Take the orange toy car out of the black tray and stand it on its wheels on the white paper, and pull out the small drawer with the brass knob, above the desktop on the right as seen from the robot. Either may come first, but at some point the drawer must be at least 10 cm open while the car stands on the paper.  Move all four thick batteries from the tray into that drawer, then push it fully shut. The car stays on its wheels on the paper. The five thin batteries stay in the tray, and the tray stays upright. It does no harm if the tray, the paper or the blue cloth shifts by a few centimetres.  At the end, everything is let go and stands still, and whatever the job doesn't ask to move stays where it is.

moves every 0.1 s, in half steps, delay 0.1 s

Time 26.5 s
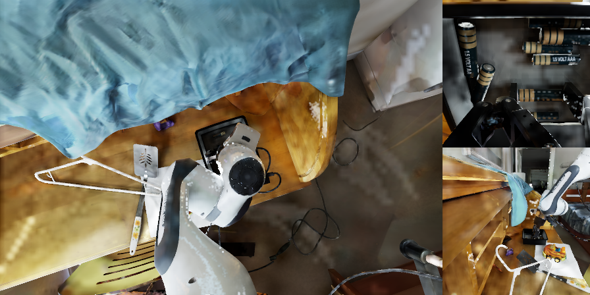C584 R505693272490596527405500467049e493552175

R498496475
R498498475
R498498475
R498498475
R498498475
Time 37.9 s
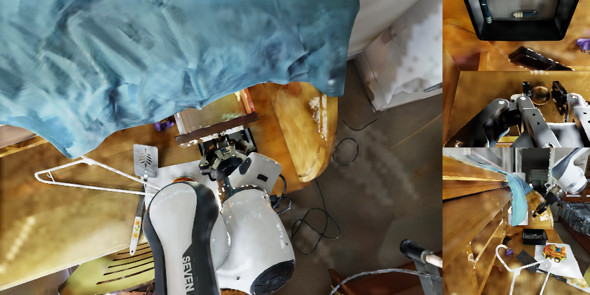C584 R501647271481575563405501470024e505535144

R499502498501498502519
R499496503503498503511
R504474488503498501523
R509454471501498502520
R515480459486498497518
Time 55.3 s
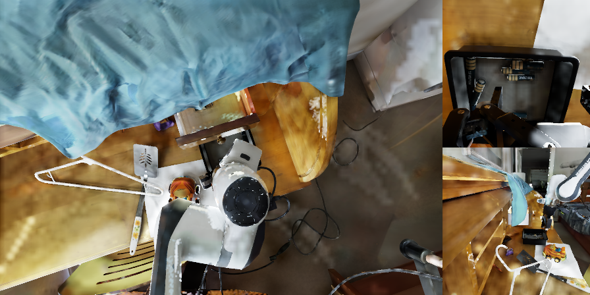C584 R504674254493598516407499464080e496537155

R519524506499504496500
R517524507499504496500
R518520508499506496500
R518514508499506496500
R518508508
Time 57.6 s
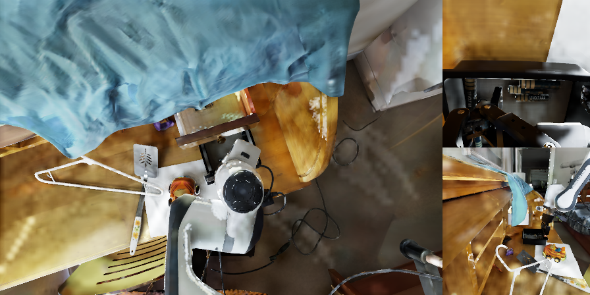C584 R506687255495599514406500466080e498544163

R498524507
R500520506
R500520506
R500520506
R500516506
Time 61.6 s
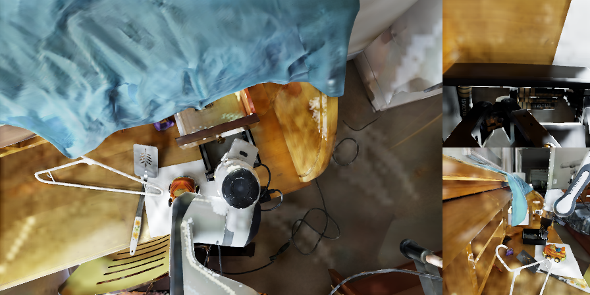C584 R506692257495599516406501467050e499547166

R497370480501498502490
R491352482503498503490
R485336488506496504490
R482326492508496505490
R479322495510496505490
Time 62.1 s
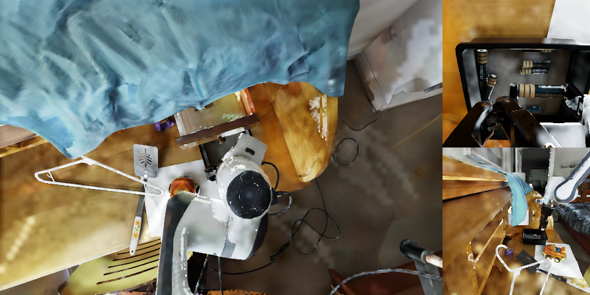C584 R507673259494598520405501469050e496538157

R479322495510494505490
R475328501512494504490
R473332508512494504490
R462356537522496507490
R455376565531496510490
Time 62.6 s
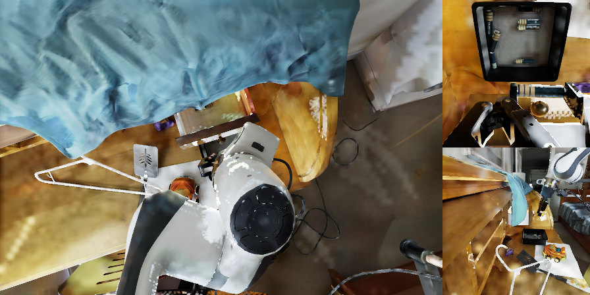C584 R505646263492595529405501470050e486529145

R451420582534494513490
R454454591534494513490
R457480594534496513490
R461514593525494510490
R464538589518494508490
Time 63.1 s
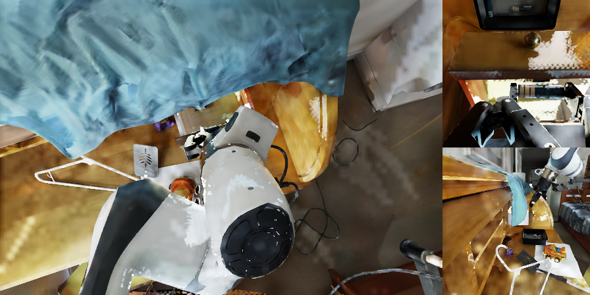C584 R498631278487587548404501472050e484528144

R470536570511494507490
R476542562508494504490
R482540551504494501490
R487538545504494499490
R488526538
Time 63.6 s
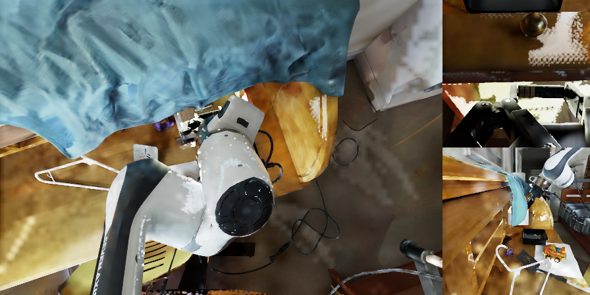C584 R494641287484584552404500471050e490534154

R489520534
R492514531
R491508529
R492506526
R492502524
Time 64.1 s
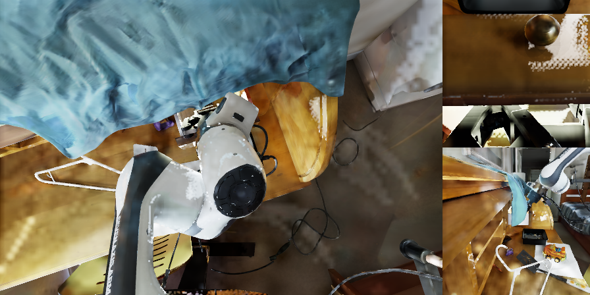C584 R493648291484583553405500470050e493538159

R492502524
R493500522
R493500522
R494496519
R495490517
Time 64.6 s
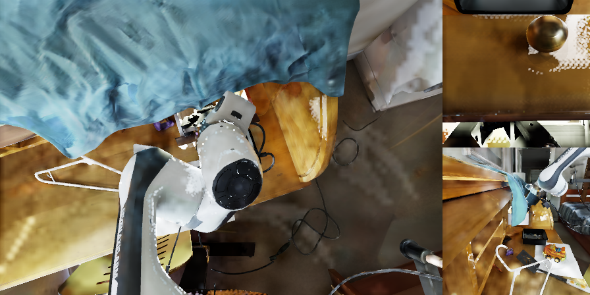C584 R492651292483583553405500470050e494540162

R495486515
R495482515
R496482512
R496482512
R495486510
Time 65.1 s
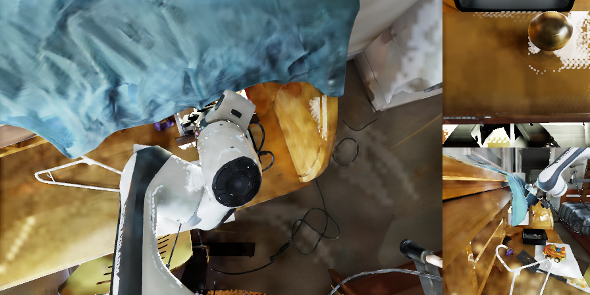C584 R492651294483583553405500470050e494541162

R498490505
R498496501
hold
R501500496
R501500496
R499500496
R499500496
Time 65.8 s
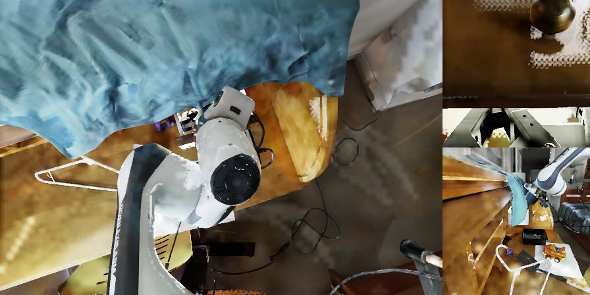C584 R492650295484583554405501470050e493541163

hold
hold
hold
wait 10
R499500498500500500514
R499500498500500500512
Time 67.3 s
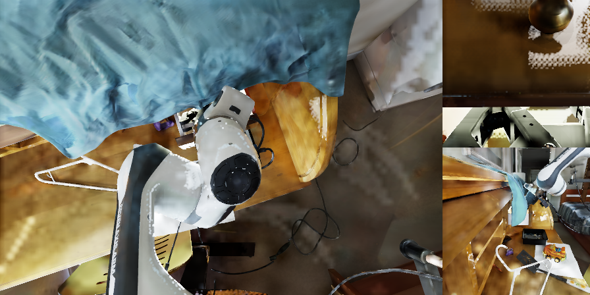C584 R491650295483583553405500470050e493541163

R499500498500500500512
R501500497500500500507
R505474483
R509448471
R513418453
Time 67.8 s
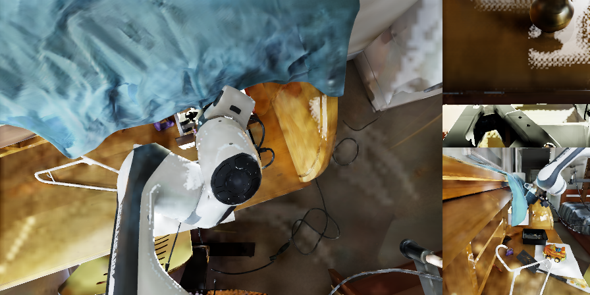C584 R492649295483583553405501470062e493540161

R514398440
R518410421
R522430407499498496500
R523456409
R528484405500496494500
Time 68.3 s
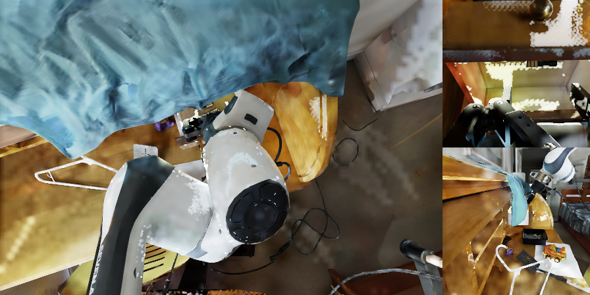C584 R497633286484583553404500471062e488532149

R531502404499496492500
R536512400499496492500
R527512422499498492500
R528526430500498487460
R528540435498498482460
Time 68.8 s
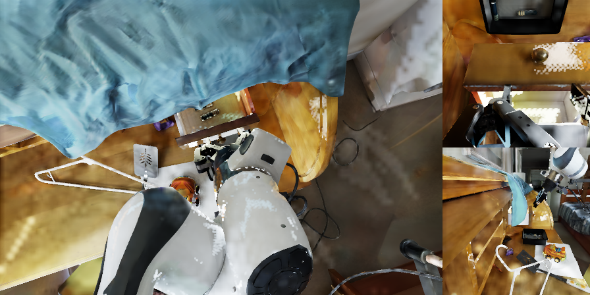C584 R503632271487584552404502472061e481526140

R531550438497500480460
R536568451496502472465
R537580466496502465473
R532584478494504466482
R521582494496506472491
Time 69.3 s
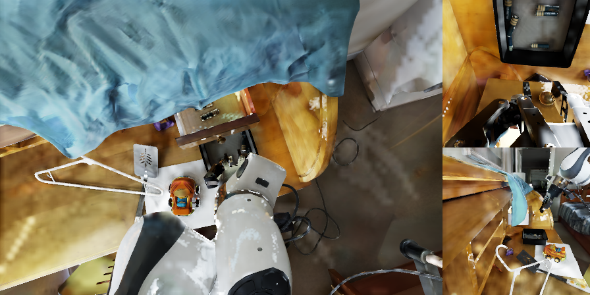C584 R510642260500588548405515472019e480526138

R508572505499504479500
R505568513500504483500
R501558515502502487500
R502560516501502485500
R500552519502502487500
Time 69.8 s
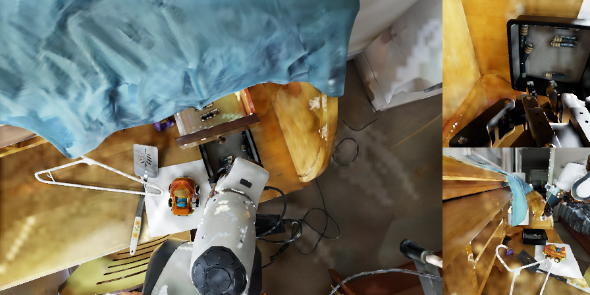C584 R514654257515589543408528475014e483528145

R498538524503500490500
R499550528502500487500
R502544529502498487500
R506560528500500481500
R506570530499500479500
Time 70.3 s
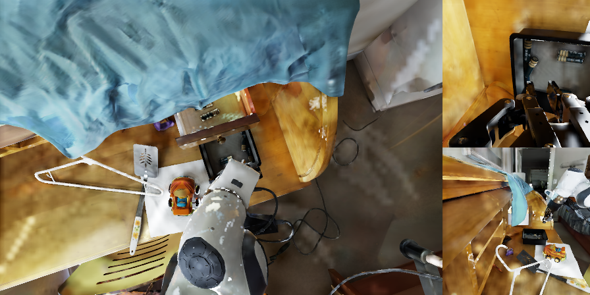C584 R515661256524588541409536477014e478531152

R506572530499500479500
R501556533501496485500
R501550533499496485500
R505544530499494485500
R505540526500496487500
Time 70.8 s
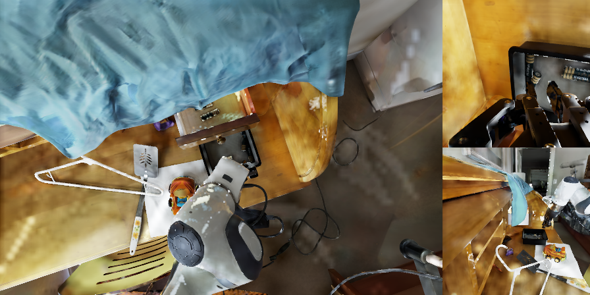C584 R517669256533587538412543478014e468537162

R502536525502494489500
R500534523500494489500
R498532524500494489500
R498532524501494491500
R498530524501496491500
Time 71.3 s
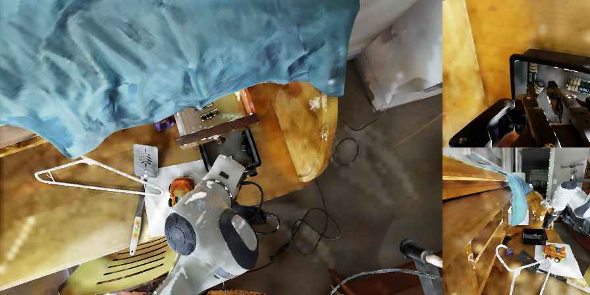C584 R518675256539585536415548478014e461542168

R497526522502496493500
R495520523502494495500
R493516522503494497500
R493512522504494499500
R492510520504494499500
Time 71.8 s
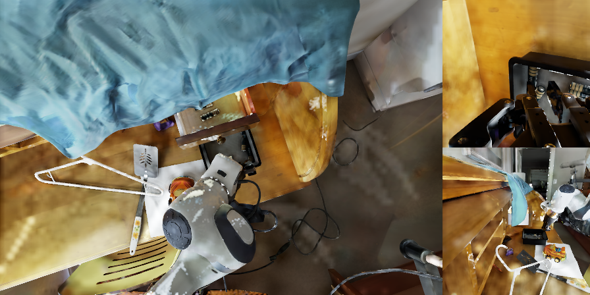C584 R519677257542584535417551478014e457545170

R492510520504494499500
R493510517
R496510512
R498506507
hold
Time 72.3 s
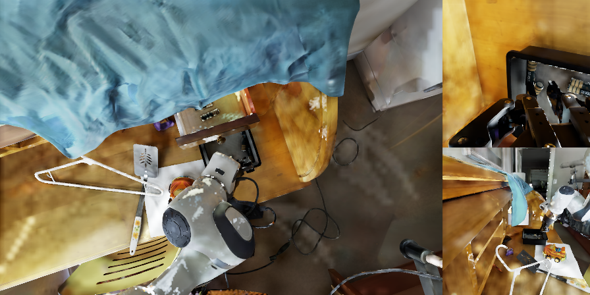C584 R518678259542583537418552476014e455548172

hold
R501496497
R499496498
R497496497
R497498497
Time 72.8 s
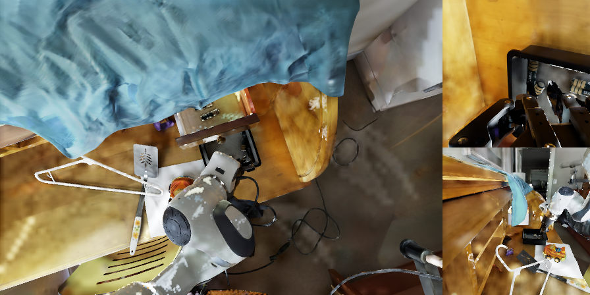C584 R519678260542583537418552476014e454549173

R497498497
R497498497
R497498497
R497498497
R497498497
R497498497
R497500497
R498500494
R498502494
R498502494
R499502496
hold
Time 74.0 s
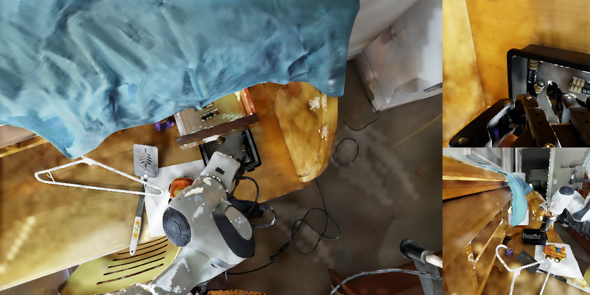C584 R518678260542583538418552477014e454548173

hold
hold
hold
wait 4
R518510515
R534518530
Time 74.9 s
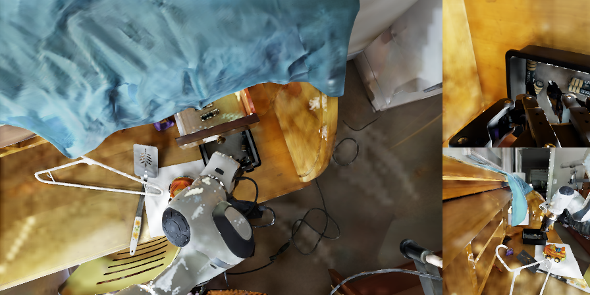C584 R518678259542583537418552477014e455548173

R533518533
R538526535
R537536533
R529538528
R524546525
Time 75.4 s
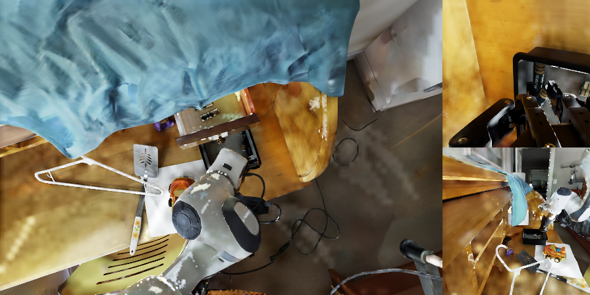C584 R522681261541584536417551478014e459549175

R520548525
R515542524
R513540525
R513538523
R512534521
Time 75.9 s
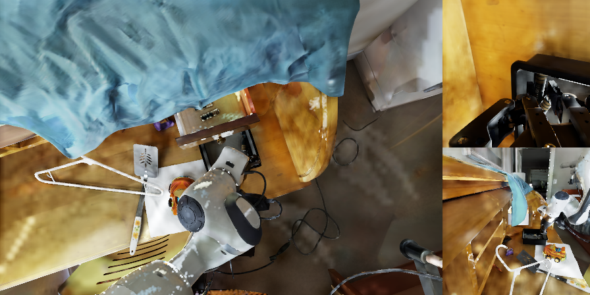C584 R524686262542584535417551477014e459554179

R512534521
R512534521
R512536521
R509530520
R509526520
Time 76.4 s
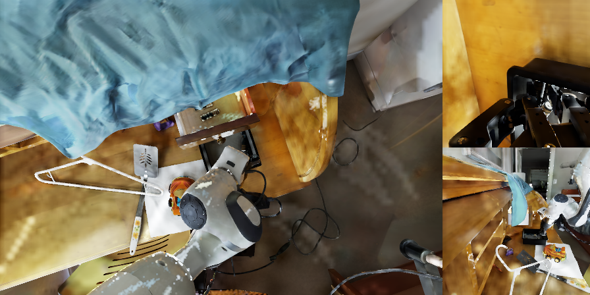C584 R525689262542584535418552477014e458557181

R507520519
R507516519
R507516519
R507516519
R507516514503498501486
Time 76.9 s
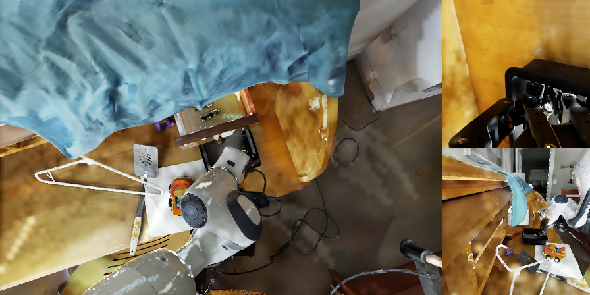C584 R525690263542583536418552476014e458558182

R506512511503500501486
R502510506500500500488
R501510502500500500488
R498510501500500500488
R499510498
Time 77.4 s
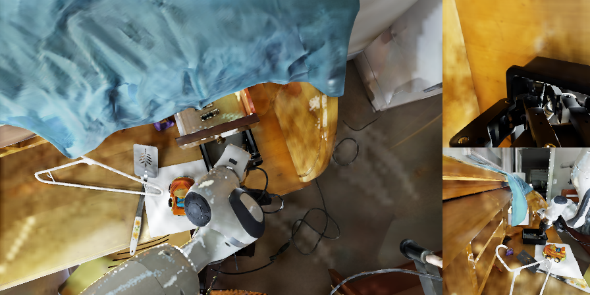C584 R526691265542583537418552476013e458560183

R499510498
R499510498
R499510498
R499510498
R499510498
R499510498
R488488490
R478468480
R466444470
R455422459
R452402449
R453392440
R461374444498502507490
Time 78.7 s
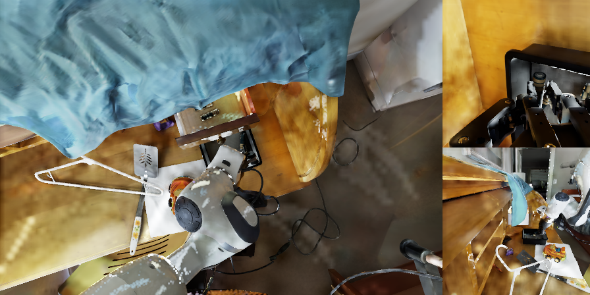C584 R521684265542582539418553477013e456555178

R468360452499500515490
R474344463499496522490
R478330468501492525490
R475320473504490528490
R478362468501492521490
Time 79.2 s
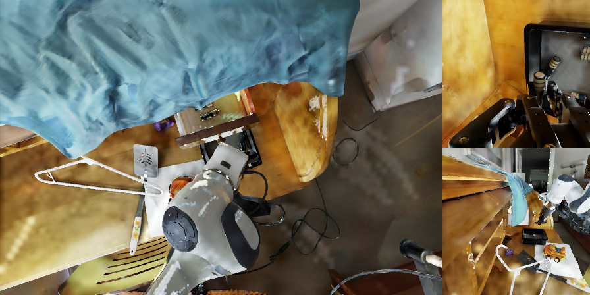C584 R519661265536584541414547479013e466537162

R470370464500490519490
R461380474501488521490
R456376490501488525490
R456394507504486528490
R462426505502486525490
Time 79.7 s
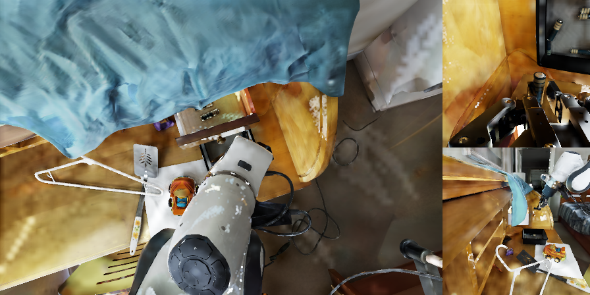C584 R517636267523585547409536480013e476527143

R461444521504484528490
R459468540505484532490
R457476562509482537490
R463486558506484530490
R464498570509482531490
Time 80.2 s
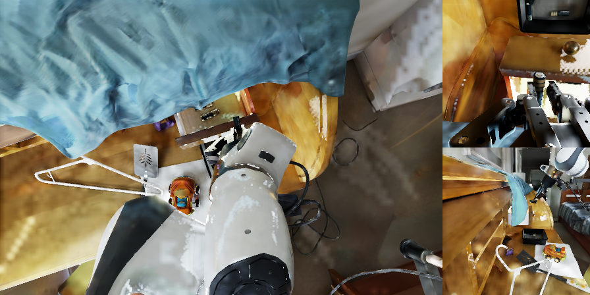C584 R511626275502584554404517477013e476526141

R465506579510482533490
R469508567508484527490
R473526567505486519490
R472544565504488511490
R475540549503490508490
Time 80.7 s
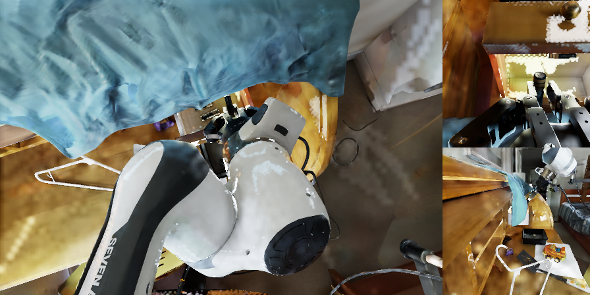C584 R506627286485580559404502473013e475530151

R479548542501492504490
R482548534501492502490
R485544529502492499490
R489532523502492499490
R490526520502494499490
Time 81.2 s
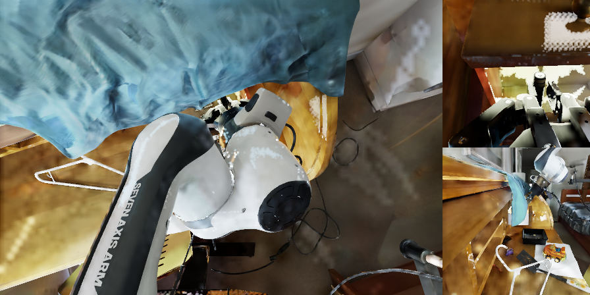C584 R503638293482579558404499472013e475535160

R492518518503494497490
R491514516503494497490
R493512515503494497490
R492510513503494497490
R494510513503494497490
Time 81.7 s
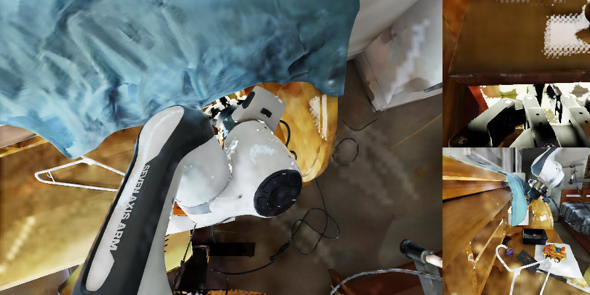C584 R503643295482579558404498472013e475538164

R494508513503494497490
R493506511503494497490
R493500509503494497490
R494496506503496497490
R495492504504496499490
